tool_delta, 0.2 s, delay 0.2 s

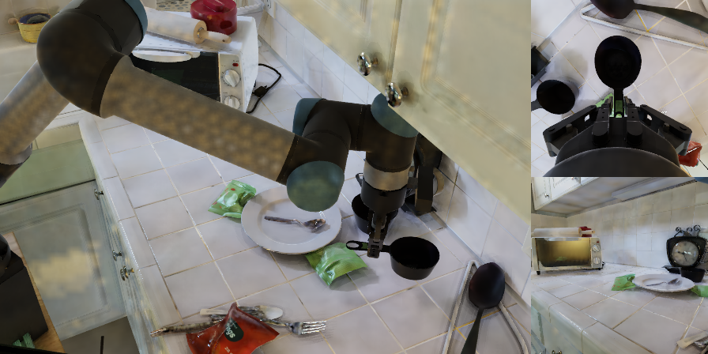R 193 801 809, -2 100 0, -22 0 -98, 22. Camera 903, -1 62 78, 100 1 0

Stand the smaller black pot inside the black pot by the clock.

R501500492500501500478
